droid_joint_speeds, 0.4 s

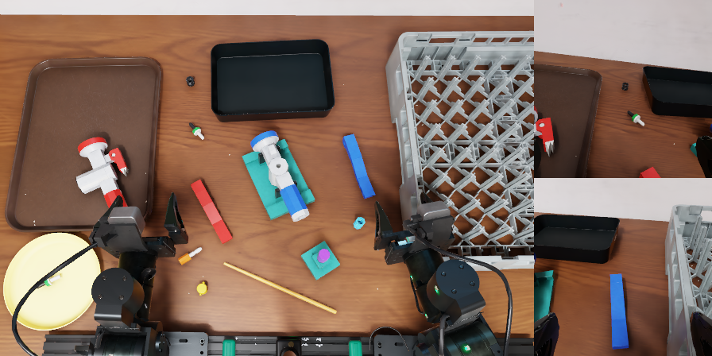R joints 22 15 2 0 8 3, 245 -187 157, 95 20 -22, 21 -98 -1, 78. L joints -2 1 0 -7 -1 -8, 243 248 171, 99 0 -12, 2 -99 13, 91. Camera 29 38 898, 34 1 -94, 1 -100 0

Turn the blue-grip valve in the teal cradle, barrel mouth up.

[0.48, 0.80, 0.27, 0.16, 0.30, 0.19, 0.14, 0.00, 0.00, 0.00, 0.00, 0.00, 0.00, 0.00]
